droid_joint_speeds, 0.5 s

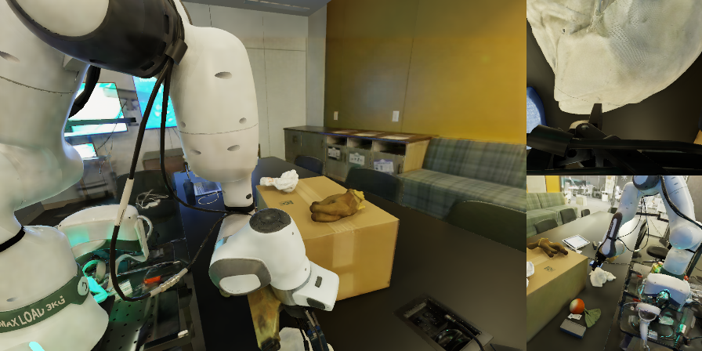R joints -29 41 11 -140 4 196 -16, 484 -129 101, 27 2 -96, 14 99 6, 85. Camera 270 -430 613, 35 89 -31, 92 -38 -6

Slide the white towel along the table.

[-0.07, -0.20, 0.06, -0.12, 0.01, -0.09, 0.00, 0.00]
